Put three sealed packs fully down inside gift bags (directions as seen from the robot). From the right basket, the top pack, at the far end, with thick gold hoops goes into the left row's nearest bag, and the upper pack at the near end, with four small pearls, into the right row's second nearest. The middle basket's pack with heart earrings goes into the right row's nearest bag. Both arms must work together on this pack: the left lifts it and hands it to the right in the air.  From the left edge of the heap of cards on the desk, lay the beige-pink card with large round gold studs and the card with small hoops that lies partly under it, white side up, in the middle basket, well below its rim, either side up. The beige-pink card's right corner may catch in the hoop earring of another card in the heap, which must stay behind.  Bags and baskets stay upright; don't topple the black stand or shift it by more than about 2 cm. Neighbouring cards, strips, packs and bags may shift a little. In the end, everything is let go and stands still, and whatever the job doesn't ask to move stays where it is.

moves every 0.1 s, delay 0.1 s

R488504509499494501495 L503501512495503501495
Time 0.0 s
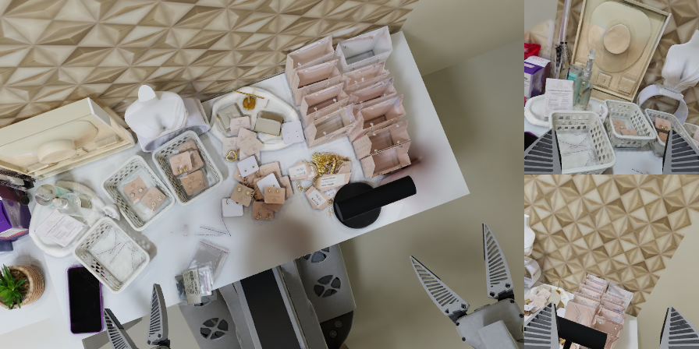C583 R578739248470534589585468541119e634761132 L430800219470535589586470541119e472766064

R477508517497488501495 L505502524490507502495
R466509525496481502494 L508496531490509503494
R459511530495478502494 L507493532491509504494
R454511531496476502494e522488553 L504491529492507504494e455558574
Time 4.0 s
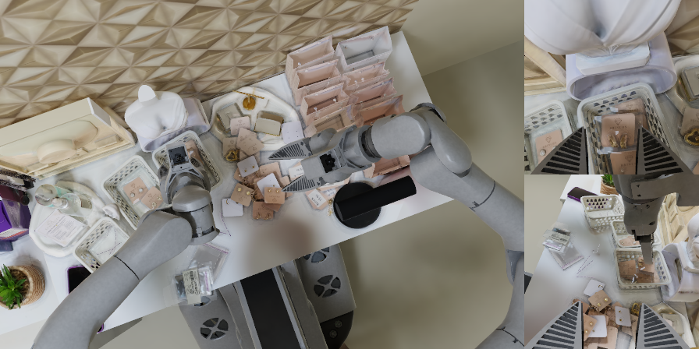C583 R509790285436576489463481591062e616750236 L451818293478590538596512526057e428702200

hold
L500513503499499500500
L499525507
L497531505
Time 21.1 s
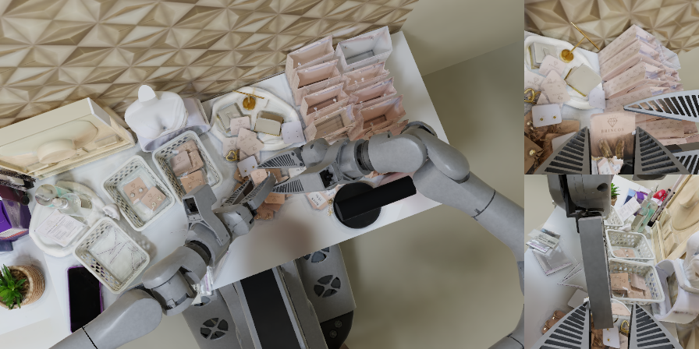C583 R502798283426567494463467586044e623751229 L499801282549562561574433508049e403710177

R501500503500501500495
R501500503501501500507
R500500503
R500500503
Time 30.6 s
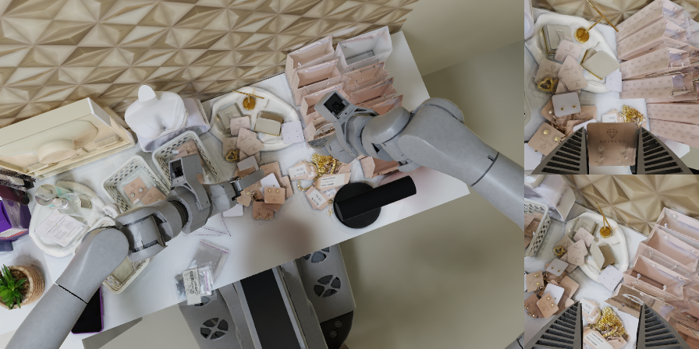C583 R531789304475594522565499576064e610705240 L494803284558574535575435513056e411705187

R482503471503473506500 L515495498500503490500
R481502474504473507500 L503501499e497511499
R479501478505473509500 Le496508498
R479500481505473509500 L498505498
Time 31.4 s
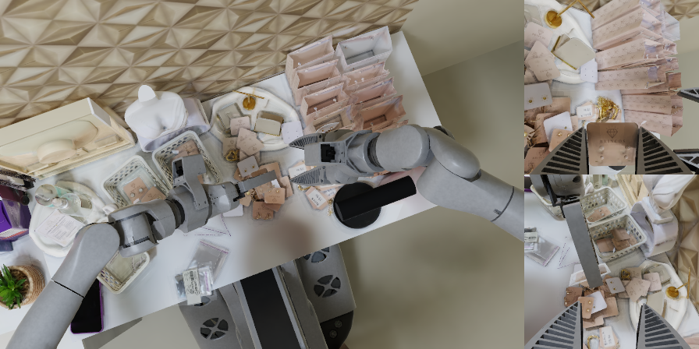C583 R515789288443582502489489599064e623718233 L499801283568565533566426511056e410711188

R484503488504476509500
R485504489504478508500
R492505493502487504500e495510506
R498504497500496501500e498507502
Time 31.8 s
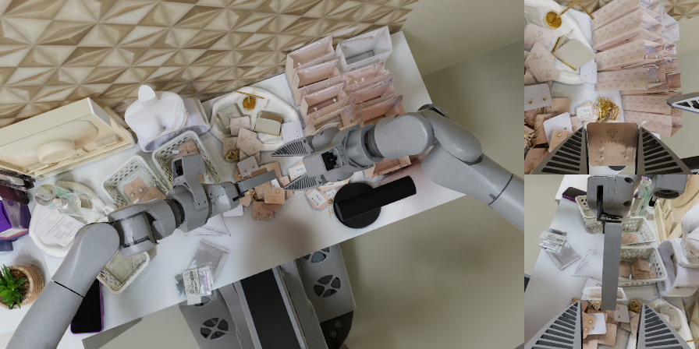C583 R509789285436576490463481591064e622722233 L499801284568565533566426510056e410711188

R501504498
R502503499
R501502500
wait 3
R496508497500500501500
R492515494499499503500
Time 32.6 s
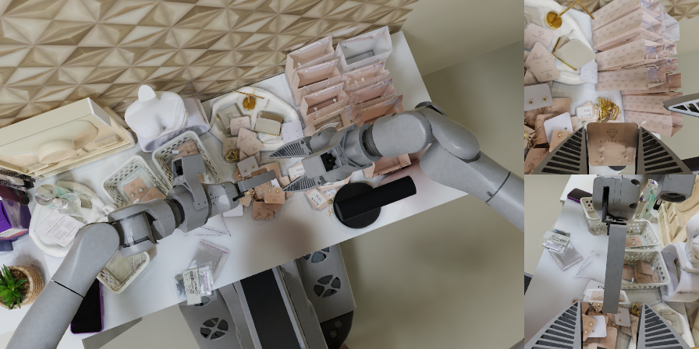C583 R509790285436576489463481591064e622724234 L499801284568566533566426511056e410711188

R490517492499499503500
R489515493
R488512494
R488512494
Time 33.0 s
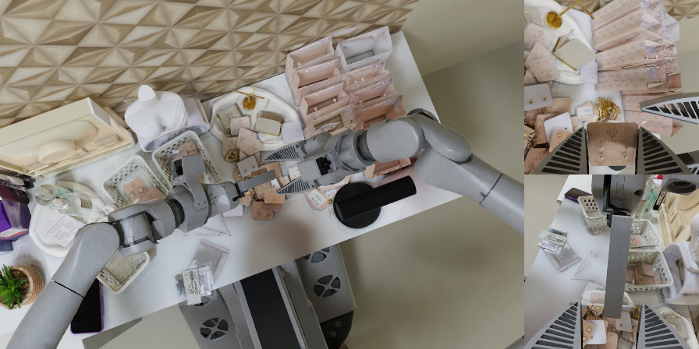C583 R506796284434574490464481591064e622726234 L499801284568566533566426511056e410711188

R492507495499499500495
R496502495498499501495
R497499497499500501494
R498499498499500501494
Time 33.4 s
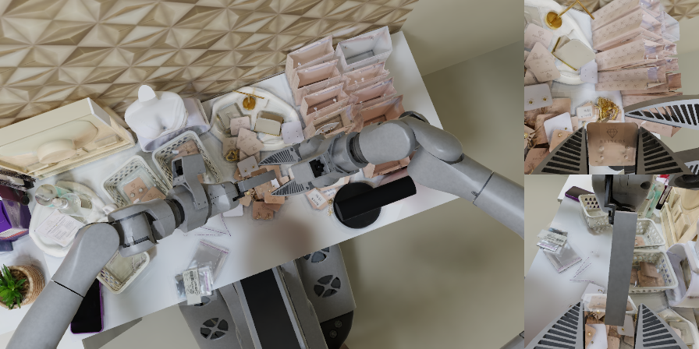C583 R504799283434574489463481591059e621726235 L499801284568566533566426511056e410711188

R498498498499500500494
R498498498499500500494
R498499499500500500494
R499499499500500500494
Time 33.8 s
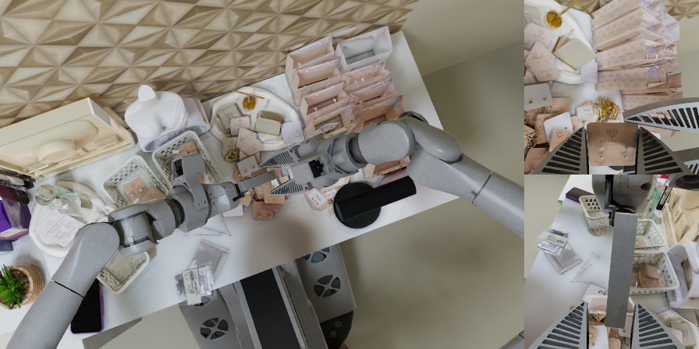C583 R503799283434574488463482591049e620726236 L499801283568566533566426510056e410711188

R499499499500500500494
R499499499500500500495
R499499499500500500495
R499499499500499501507
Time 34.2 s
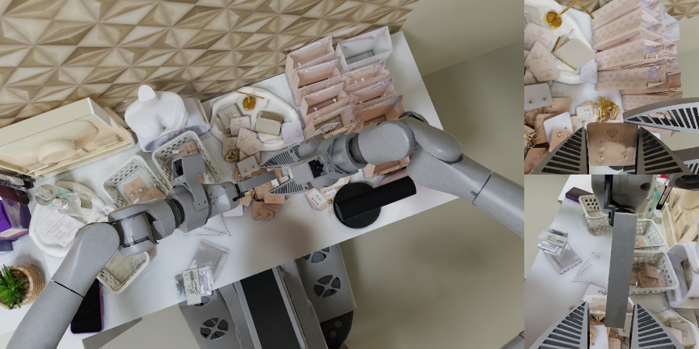C583 R503799283434574488463482591048e621726236 L499801283568566533566426510056e410711188

hold
hold
hold
hold
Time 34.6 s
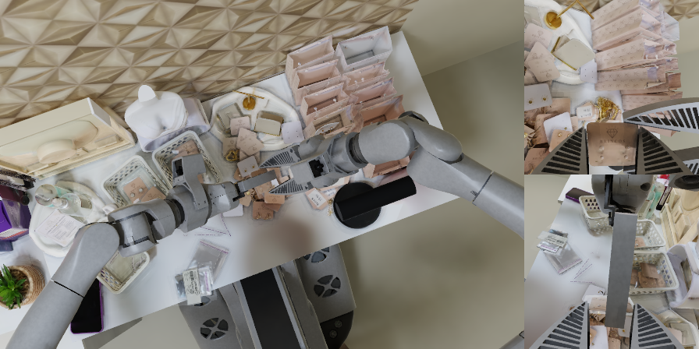C583 R503799283434574488463482591048e621726236 L499801283568565533566426510056e410711188

L500500500500500500514
L500500500500500500508
hold
R501501501
hold
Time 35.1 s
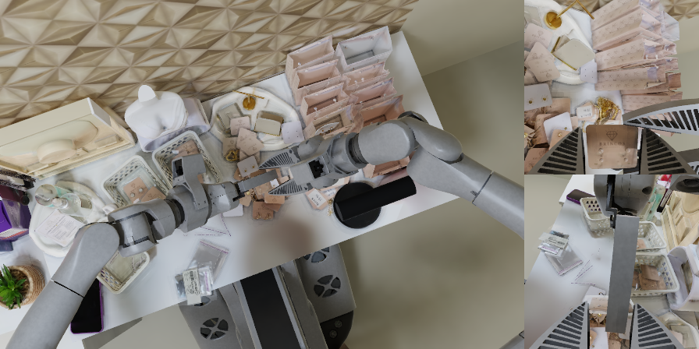C583 R503798282433574488463482591048e621726235 L499801283568565533566426510064e410711187

hold
L491492495
L481483491
R509497506498510496500 L467488489500507506500
R518494510496519492500 L458497489500513512500
R525490513495524490500 L455507493500517516500e516493518
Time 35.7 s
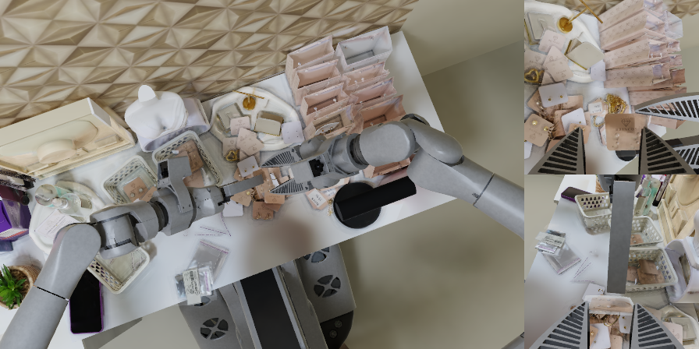C583 R506798284436577494474486595048e621724235 L486799280564572527574433505064e411708187

R527489514495526490500 L457512495500518517500e523496524
R528489514495526489500 L462519492499517516500
R528487514495526489500 L466517493499517515500
R530489514495526489500 L470515494498516513500
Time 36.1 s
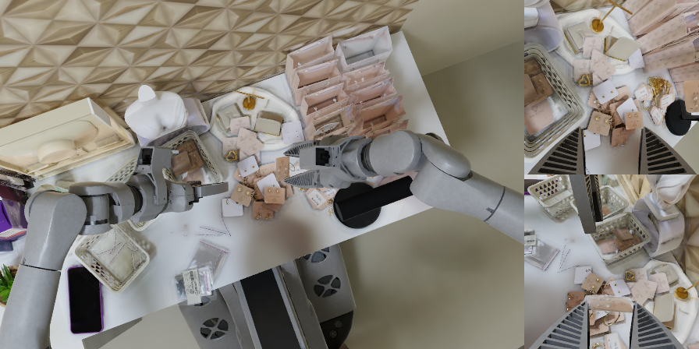C583 R515794288446584507505495600048e622720233 L469804279551585516586451486064e418706194

R532491514495525489500 L472515492498515513500
R537493516494525489500 L468516493499517515500e527485514
R540494516494526489500 L463515495499518516500e529481513
R545496517494526490500 L463508502502519516500
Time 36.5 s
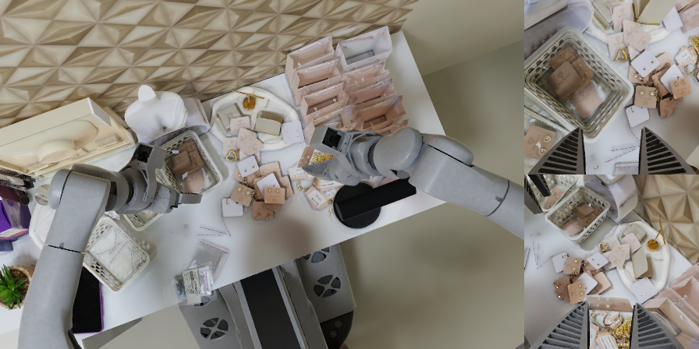C583 R528791293463592515541501591048e618713236 L453813276533594503590470468064e427704200

R548497517494526491500 L463510502502519517500
R554501518493527491500 L463515499501520517500
R556500519493526492500 L463516498500520517500
R557498520494526492500 L478519499500513511500
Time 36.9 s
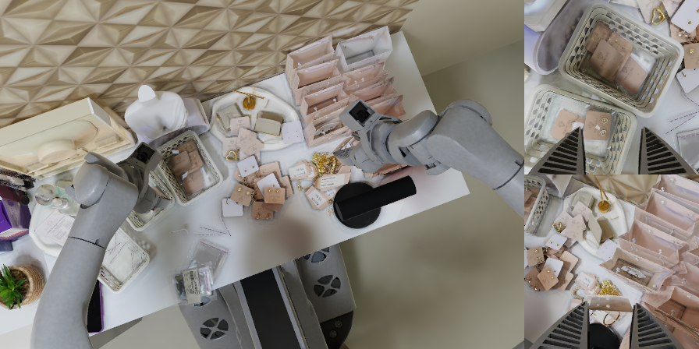C583 R547792299481597515572503569048e615708238 L435820276508600499583493444064e433701203

R556498519494527492500 L493522500500507504500
R546496518495522493500 L498516499500503501500
R538495518497518494500 L500507498
R522497509498510497500 L501501499e505497502
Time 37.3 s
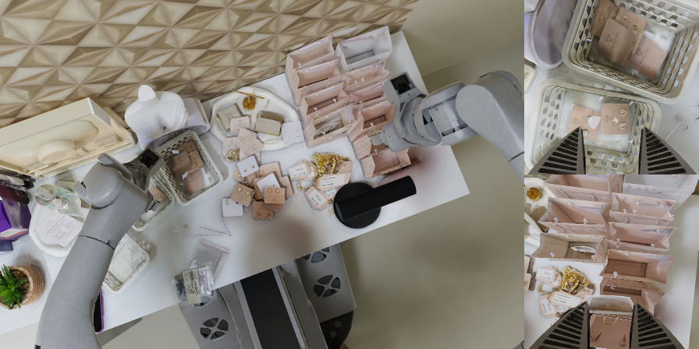C583 R569793305496599509593500537048e611702239 L431826276500600499578499437064e434703204

R508497504500503499500 L502501499e505497502
R501498499 L503497503
R500499498 L503498502
R501500498 L499500499
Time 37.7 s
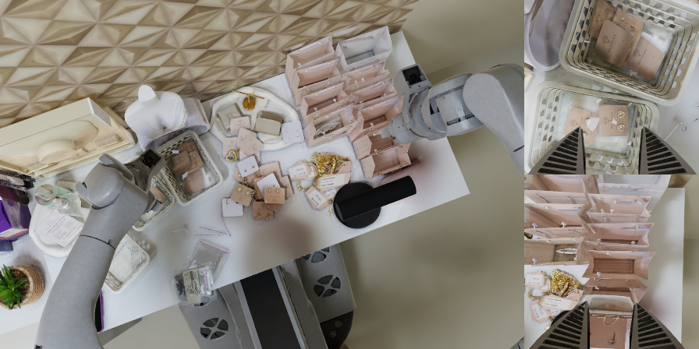C583 R570792307497599510594500534048e610701239 L432826276501600499577499436064e435702205

R502500498
hold
hold
hold
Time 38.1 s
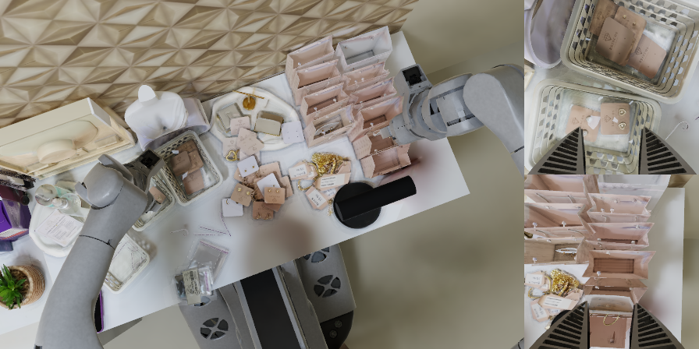C583 R571792306497599510594499535048e610701239 L431826275501600499577499437064e435702205

hold
hold
R500511499499499499500 L501513500500501500495
R500521499498499499500 L502526500500501500495
R500526501498499498500 L502532498499501500494
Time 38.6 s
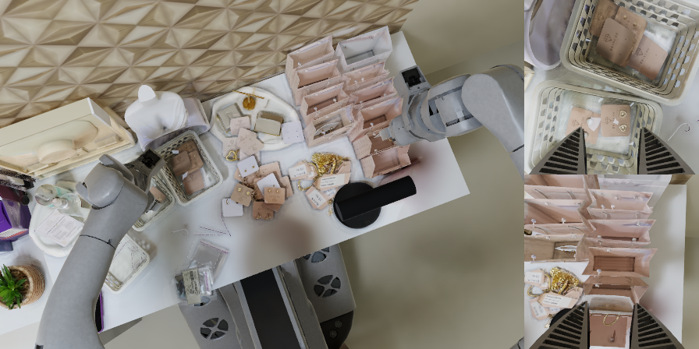C583 R571794305497600508594500535048e610702240 L431829276500600499577499436060e435703205

R500527503498500499500 L503529497499501500494
R500526505 L501525498500501500494
R500526504499500499500 L500524499
R500524503e492504506 L500514499
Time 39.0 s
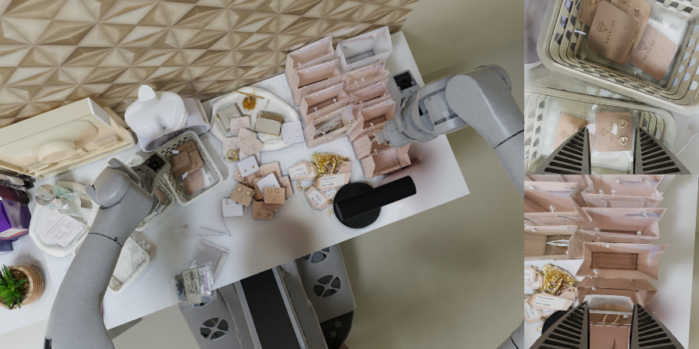C583 R571805305499600505593500536048e608707242 L431840275501600499576499436051e436710207

R500522504499500499500e492502505 L501506499
R501519504 L500502500
R501520504 L500502500
R501514503
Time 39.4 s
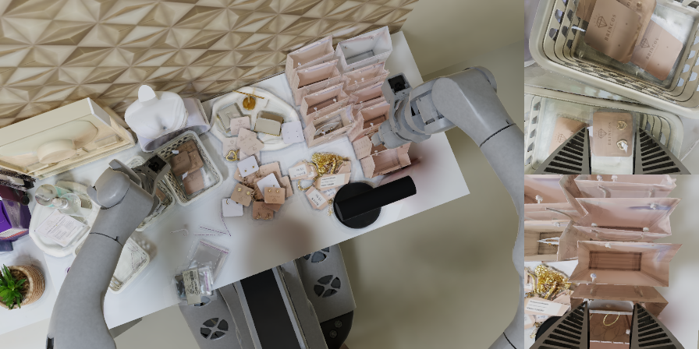C583 R570812306499600503593499536048e606708244 L431841275501600499577499436051e435711207

R500506502e496501503
R500501503
R501500503
R501499503
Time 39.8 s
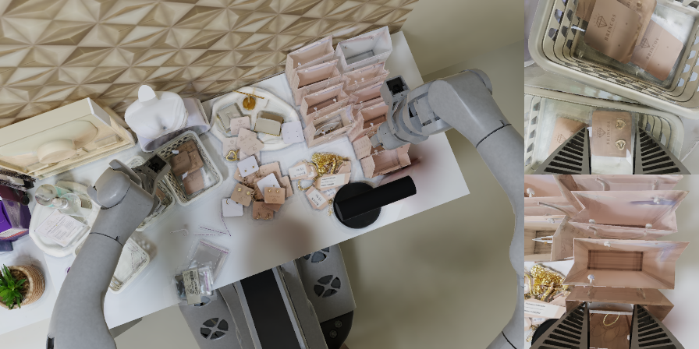C583 R570815306499600503594500535048e606709244 L431841275501600499576499436051e436711207

R501500503
R501500503
hold
hold
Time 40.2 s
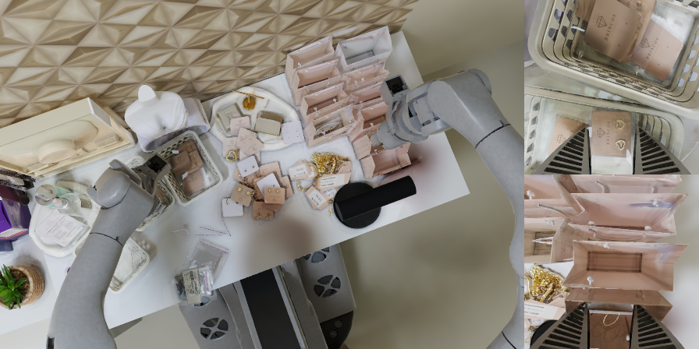C583 R570815306499600504593499536048e606709244 L431841275501600499576499436051e436711207

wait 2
L500501500500500500495
L500500500500500500495
L501500499499500500494
L502501498499500500494
L501501498500500500494
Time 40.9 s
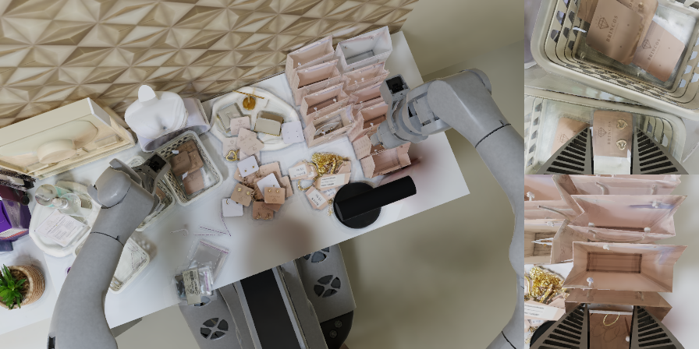C583 R570815306499600504593499536048e606709244 L431841276500600499576499435045e436711208

L500501498500500500495
L501500498499500500507
hold
hold
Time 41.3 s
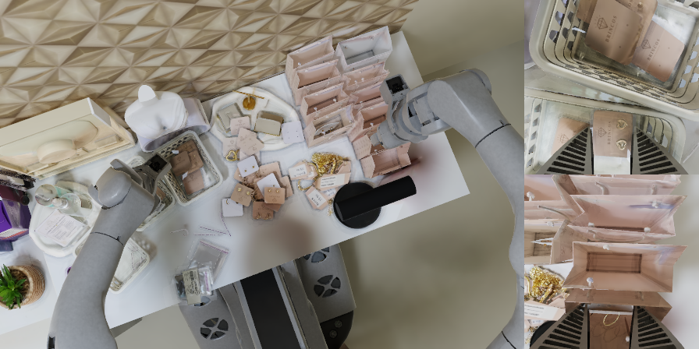C583 R570815307499600504593499536048e606709244 L431841276500600499576499435044e436712207

hold
hold
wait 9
R500500500499500500514 L500487499
L500473499
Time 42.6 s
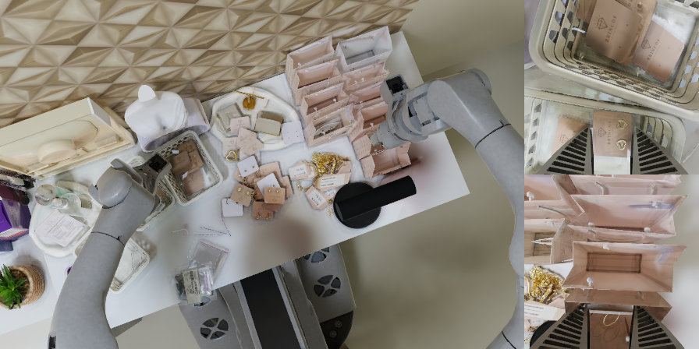C583 R571815307499600504594499535052e606709244 L432840275500600498576498435044e436710207

R500500499499500500496 L500460501501500500500
R499499499500500500495e497491500 L500455502
R499485499e496484498 L515457503505503495500
R497468502 L529460505508506491500
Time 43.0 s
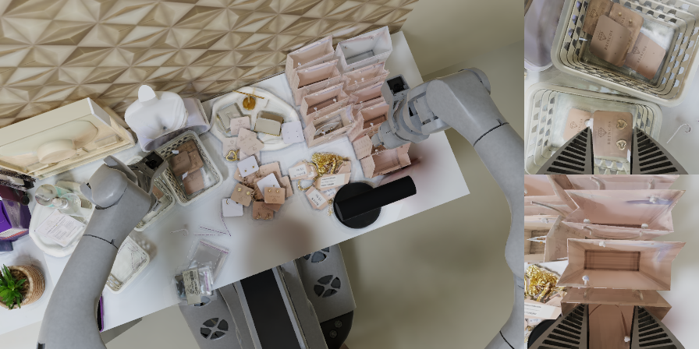C583 R571814307500600504593498536050e606706243 L435826275503600501575498433044e432702202

R499457499505500502500 L539469506512508488500
R501452497509500504500 L547476507515510486500
R485454495512494508509 L550481505515511484500
R471459492514488509509 L550481505515511484500e462512468
